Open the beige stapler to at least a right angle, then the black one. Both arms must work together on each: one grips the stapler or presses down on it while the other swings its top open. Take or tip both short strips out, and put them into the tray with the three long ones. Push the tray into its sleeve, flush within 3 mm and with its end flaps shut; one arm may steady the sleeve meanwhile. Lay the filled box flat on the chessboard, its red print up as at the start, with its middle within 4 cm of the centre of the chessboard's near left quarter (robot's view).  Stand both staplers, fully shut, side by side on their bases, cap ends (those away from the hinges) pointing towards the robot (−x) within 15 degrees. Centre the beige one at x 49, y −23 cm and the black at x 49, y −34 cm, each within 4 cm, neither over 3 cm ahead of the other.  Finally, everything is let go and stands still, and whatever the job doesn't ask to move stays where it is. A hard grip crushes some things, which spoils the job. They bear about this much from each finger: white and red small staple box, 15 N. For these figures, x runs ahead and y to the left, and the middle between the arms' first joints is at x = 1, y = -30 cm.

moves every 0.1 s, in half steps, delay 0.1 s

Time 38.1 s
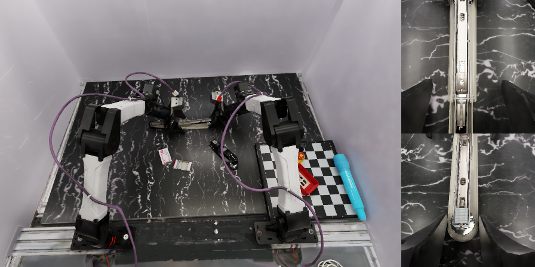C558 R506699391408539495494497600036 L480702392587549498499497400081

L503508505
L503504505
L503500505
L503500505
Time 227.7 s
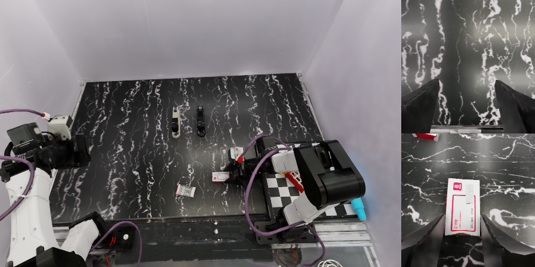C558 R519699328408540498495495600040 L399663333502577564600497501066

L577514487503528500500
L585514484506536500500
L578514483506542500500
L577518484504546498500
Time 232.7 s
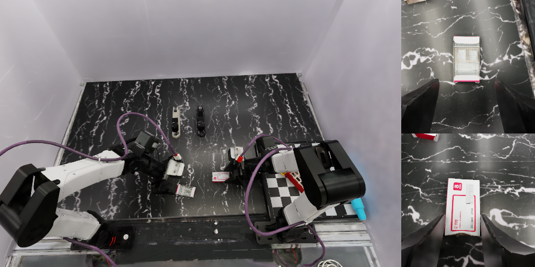C558 R519699328408540498496496600040 L477691320573566481477498403066

L502548491
L498546490
L498540493
L497540492
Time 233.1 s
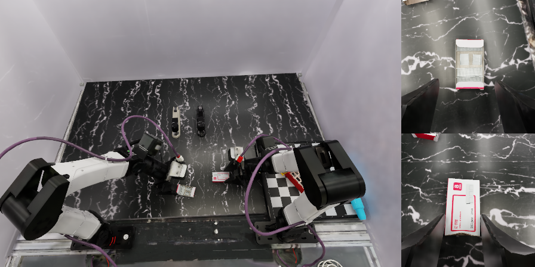C558 R519699328408540498496496600040 L479695321573565481477498403066

L494542489
L492538488
L492536491
L491538489
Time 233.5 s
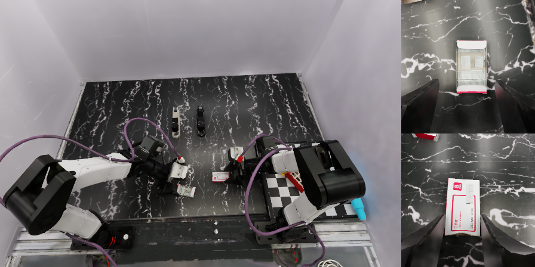C558 R519699328408540498496496600040 L479698320574565481477498403066

L488536490498498506500
L486532488498498506500
L486526488498498506500
L488522490498500506500
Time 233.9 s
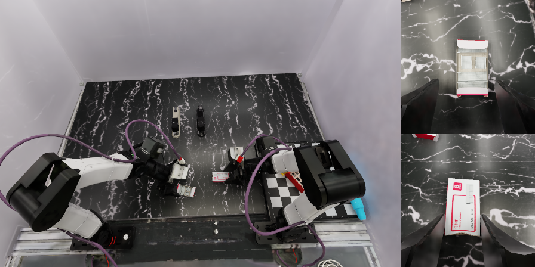C558 R519699328408540498496496600040 L480700321574565481477498403066

L486524488498500506500
L486524488498500506500
L486520488498500506500
L491514492
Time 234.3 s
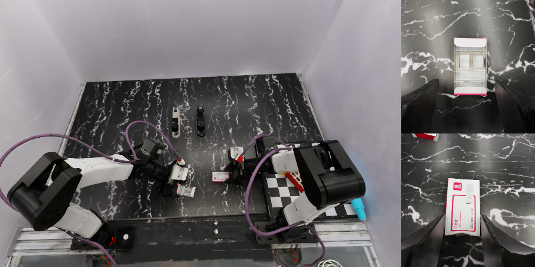C558 R519699328408540498496496600040 L478702319573566480477496403066

L497506500
L497504503
hold
hold
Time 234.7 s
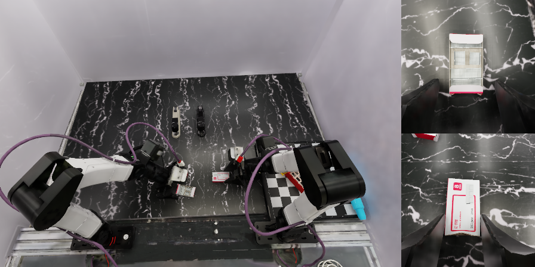C558 R519699328408540498496496600040 L478702319572566480477496403066

hold
hold
hold
L501498498500500500495
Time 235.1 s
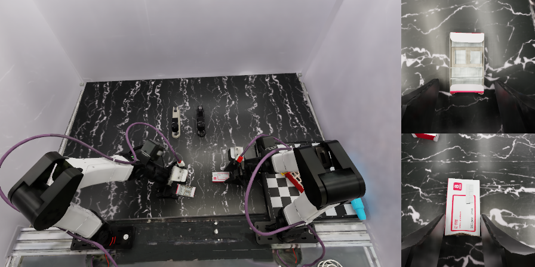C558 R519699328408540498496496600040 L478702319572567481477496403066

L501498498500500500495
L501498498500500500492
L500498500500500500492
L500498500500500500492
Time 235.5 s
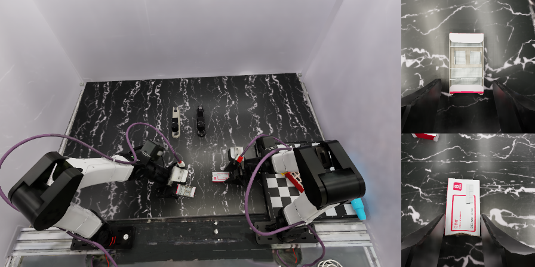C558 R519699328408540498496496600040 L478702319572567480477496403057

L500498500500500500492
L500498500500500500492
L500498500500500500492
L500498500500500500492
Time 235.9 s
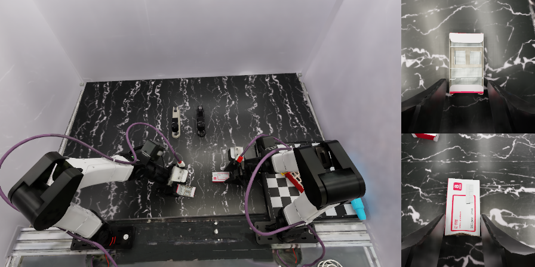C558 R519699328408540498496496600040 L478702319572567480477496403047

L500498500500500500492
L500498500500500500492
L500498500500500500492
L500498500500500500492
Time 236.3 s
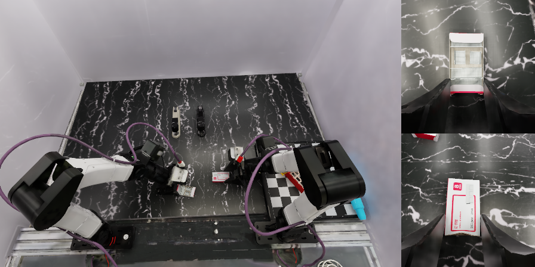C558 R519699328408540498496496600040 L478702319572567480477496403037

L500498500500500500492
L500498500500500500495
L500498500500500500495
L500500500500500500506
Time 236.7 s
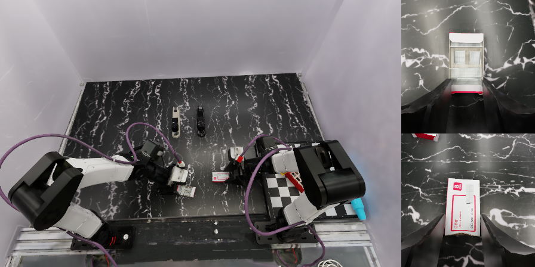C558 R519699328408540498496496600040 L478702319572567480477496403036

hold
L500486500
L500472500
L512458508500492500500
L527446521503484497500
L542454531503470497500
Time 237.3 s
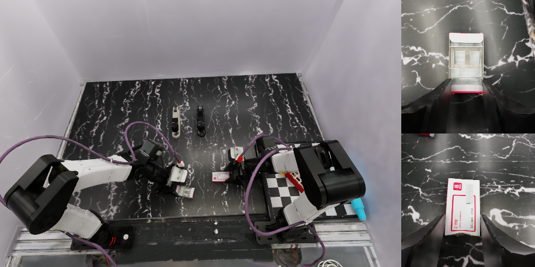C558 R519699328408540498496496600040 L478699318571567481478496403036

L548468536501456498500
L553480543501444498500
L555482550504438495500
L557486557504434493500
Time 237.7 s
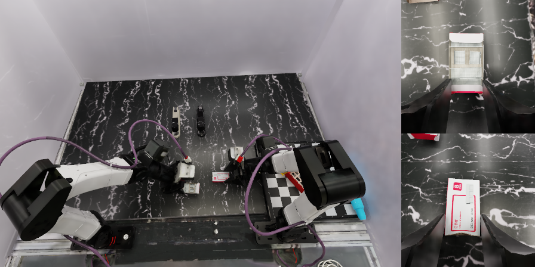C558 R519699328408540498496496600040 L485697320572569493495495400036

L553492558504434493500
L539496550502446494500
L530510542502458494500
L524512539504470493500
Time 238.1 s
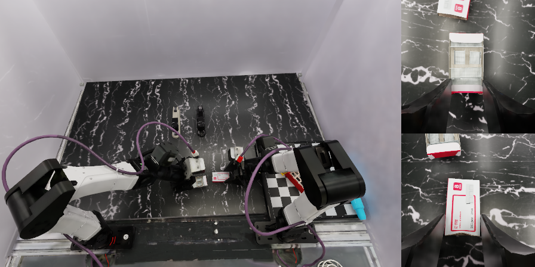C558 R519699328408540498496496600040 L490697323571570510518496402036

L525512535505478491500
L519514527504486493500
L516512519504490493500
L513510516504492493500
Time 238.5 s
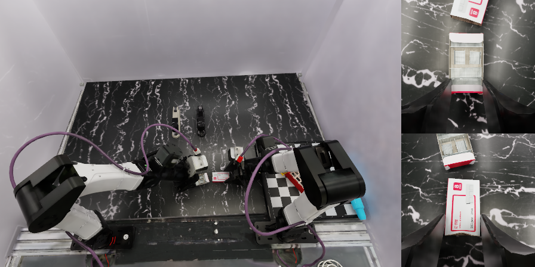C558 R519699328408540498496496600040 L492699326570570515525496403036

L510512513504494493500
L509516511502494494500
L508518509502496494500
L509514511502496494500
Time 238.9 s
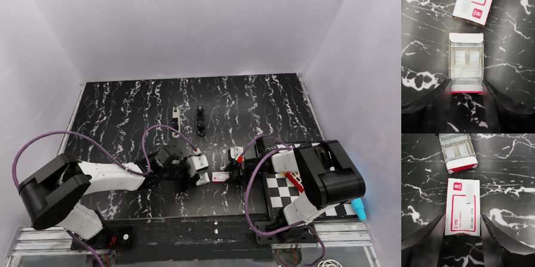C558 R519699328408540498496496600040 L492701326570570516526496403036

L508508509505496494500
L509502511504496493500
L506502508504496495500
L506502508502496494500
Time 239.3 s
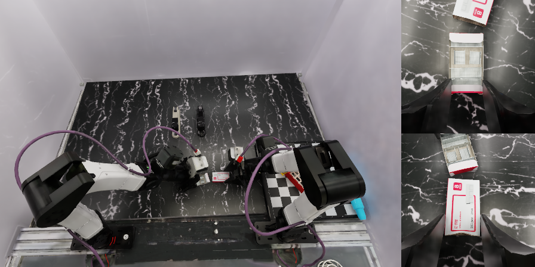C558 R519699328408540498496496600040 L492702327571569516526497403036

L506502508502496494500
L506502508
L505500507
L502500504
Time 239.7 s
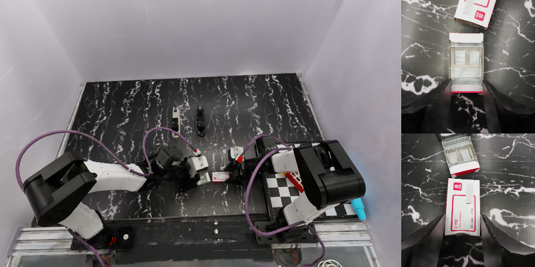C558 R519699328408540498496496600040 L493702327572567518527497404036

hold
hold
hold
hold
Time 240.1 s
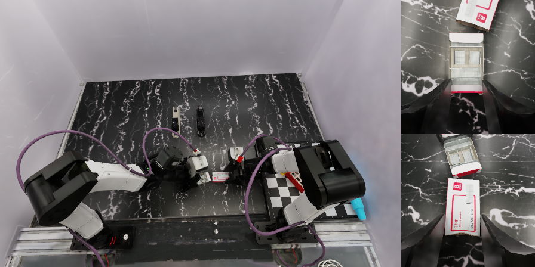C558 R519699328408540498496496600040 L493702327572567518527497404036

R500502500 L504498498500502503500
R500506500 L508496499499504504500
R500506500 L514496499499504504500
R500504500 L520496499499504504500
R500504500 L524496500
R500504500 L524496500
R500504500 L521494500
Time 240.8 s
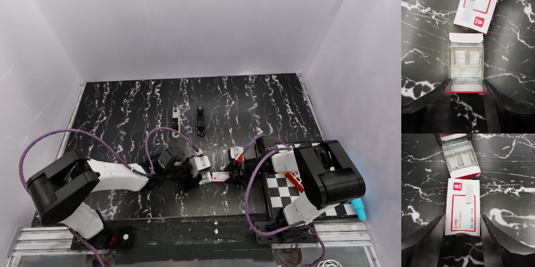C558 R519699328408540498496496600040 L495703327571568518526497404036

R500504500 L521494500
R500504500 L521494500
R500504500 L523494498
R500504500 L521494491
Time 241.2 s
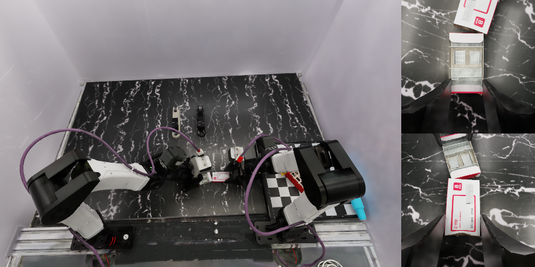C558 R519699328408540498496496600040 L495703327570569518527498404036

R500504500 L522492484
R500504500 L521492479
R502504501 L522492474
R502504501 L521492476497508497500
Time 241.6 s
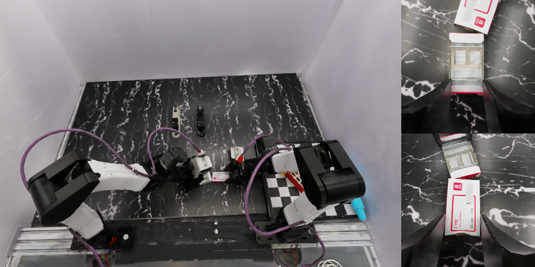C558 R519699328408540498496496600040 L495703327569570520529499404036

R502504501 L519492474495512496500
R500504500 L521492479495518496500
L523490480495524496500
L523490483495532496500
R500504500 L525490487495540496500
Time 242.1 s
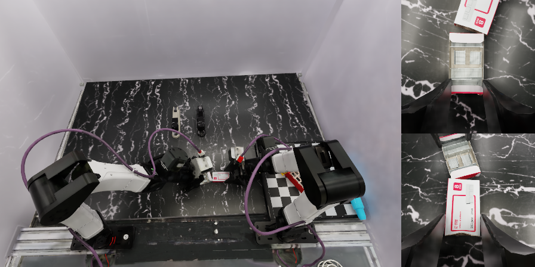C558 R520699328408539498496496600040 L495703327569570520528500404036

L525490487494542495500
L525490487494542495500
L516490490495536496500
L515490489494534498500
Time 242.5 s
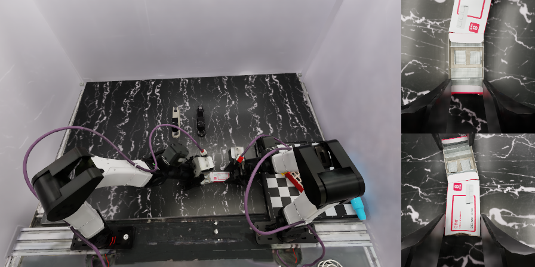C558 R519699328408539498496496600040 L496703328571569510515499401036

L515490486495530496500
L515490486494526498500
L513490485495524496500
L513490488494522498500
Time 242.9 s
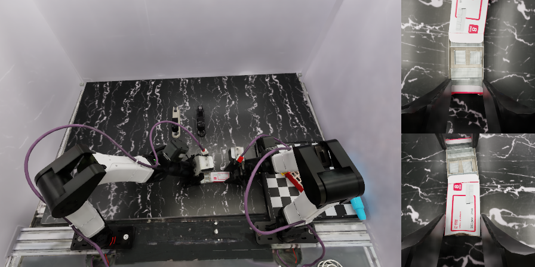C558 R519699328408539498496496600040 L497703329572570506509499400036

L511490496494528498500
L510490506493534496500
L511490515493532496500
L509490521495528496500
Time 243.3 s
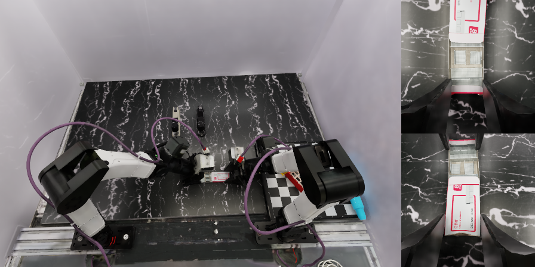C558 R519699328408539498496496600040 L498703331572570498499497400036

L507490517498520496500
L508490518500514497500
L508490515503510497500
L510488513503508497500
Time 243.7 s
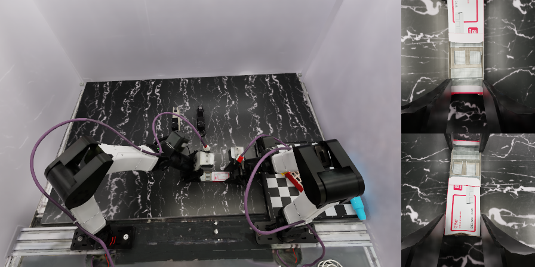C558 R519699328408539498496496600040 L497703332572569492493495400036

L508490499503496497500
L509490487503484497500
L507490480503482497500
L506490471503482497500
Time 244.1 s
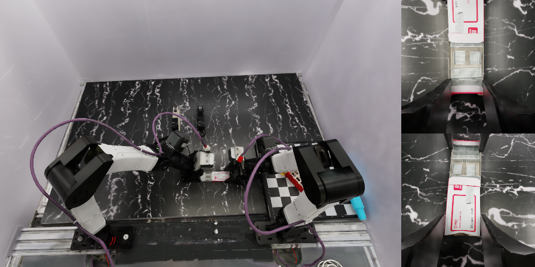C558 R519699328408540498496495600040 L498703331572569496497497400036

L505490470500490497500
L504490471
L507490474
L505490475496504499500
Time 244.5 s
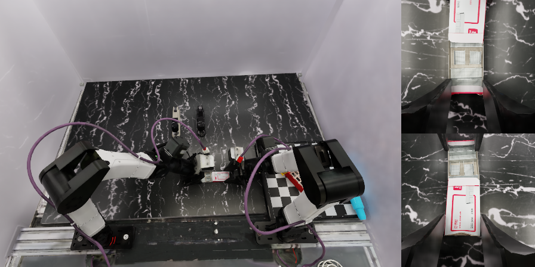C558 R519699328408540498496495600040 L498703330572569502504499400036

L507490477496508499500
L507490480496512499500
L509490487496514499500
L509490492496514499500
L511490494496516499500
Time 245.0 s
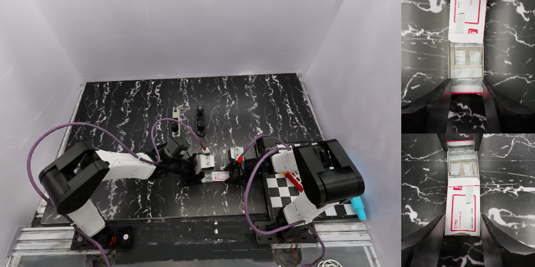C558 R519699328408540498496495600040 L498703330572569502505498400036

L513490498496516499500
L514490502495518496500
L517492502495516496500
L518492500497514495500
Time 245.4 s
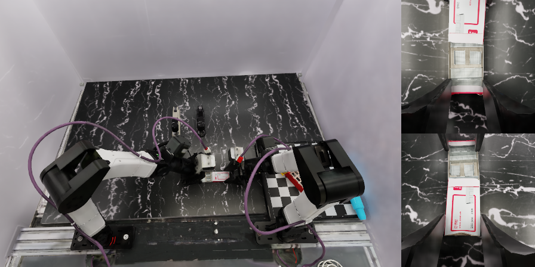C558 R519699328408540498496495600040 L498702331571570499501498400037

L517492499497510495500
L517492499497510495500
L517492499495508496500
L517492499497508497500
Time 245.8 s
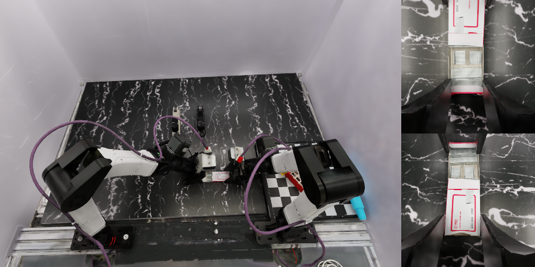C558 R519699328408540498496495600040 L499702331572570499500498400037

L514492499497508497500
L514492499498508496500
L513492498498508496500
L513492498498508496500
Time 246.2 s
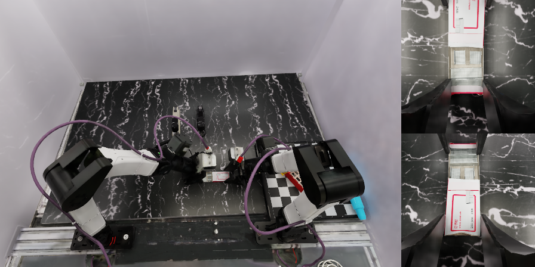C558 R519699328408540498496495600040 L499702331572570498500497400037

L513492498498508496500
L510492498498506496500
L510492498498504496500
L507492498498504496500
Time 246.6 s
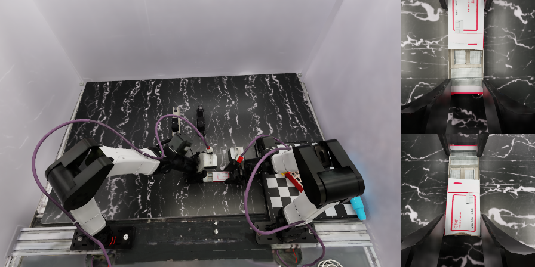C558 R519699328408540498496495600040 L500702331571570497498497400037

L507492498
L505494497
L505494497
L505494497
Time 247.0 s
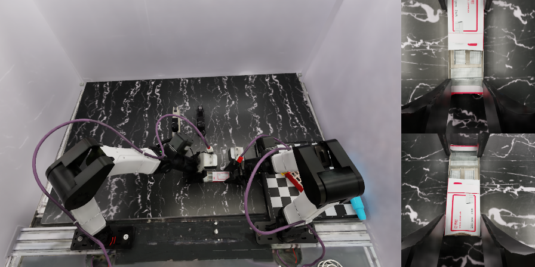C558 R519699328408540498496495600040 L500702331571570496497497400037

L505494497
L505494497
L505494497
L505494497
L504494498
L504494498
L504494498
L504496498
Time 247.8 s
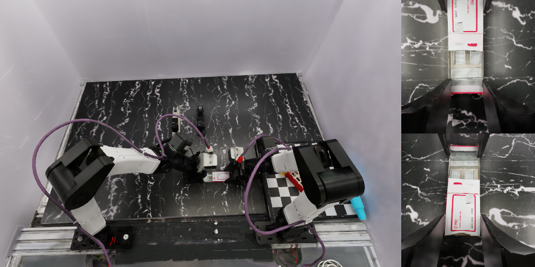C558 R519699328408540498496496600040 L500702331572569495497496400037

L503496500
hold
hold
L500498500500500500516
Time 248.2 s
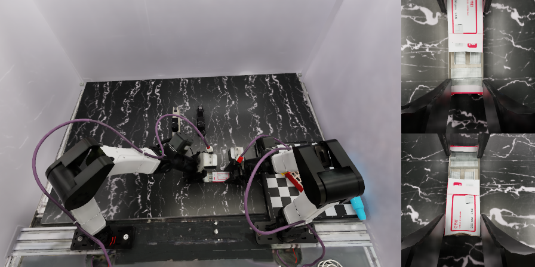C558 R519699328408540498496496600040 L500702331572569495496496400036

L500498500500500500516
L499500502502498501513
L487510512505492507500
L480516517505488510500
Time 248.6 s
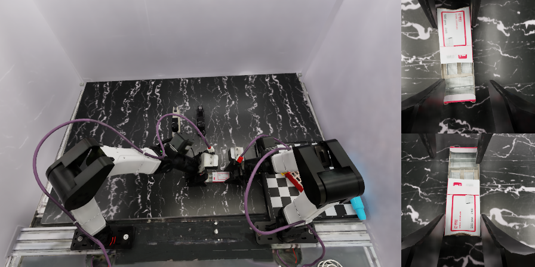C558 R519699328408540498496496600040 L503700328575565489491494401051

L480516517505488510500
L480516517505488510500
L481514516505488510500
L482512511503490508500
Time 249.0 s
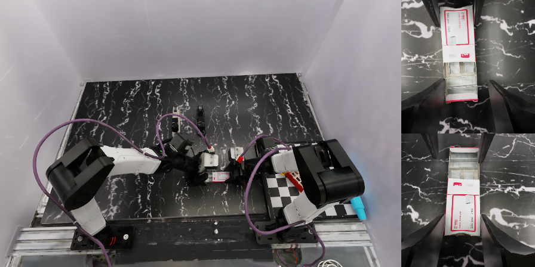C558 R519699328408540498496496600040 L503700330574566492493496400051

L472510508501492493500
L468504504498496477500
L473498501499498473500
L490484502500502466500
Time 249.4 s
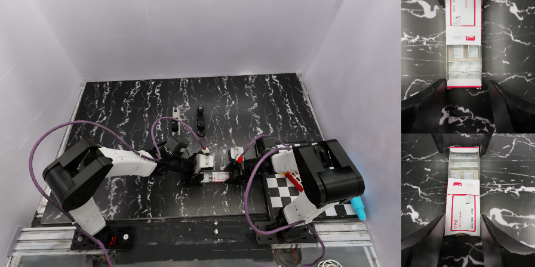C558 R519699328408540498496496600040 L496703331577564498499497400051

L498484496499506467500
L499484489497508466500
L498484490499510467500
L498486490498510469500
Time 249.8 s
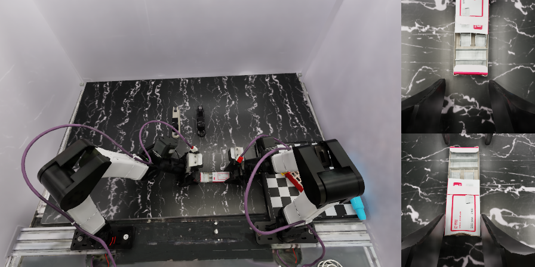C558 R519699328408540498496496600040 L494703332584554499501498400051

L501488490501510469500
L501492490498510472500
L505498485497510479500
L507500485496510486500
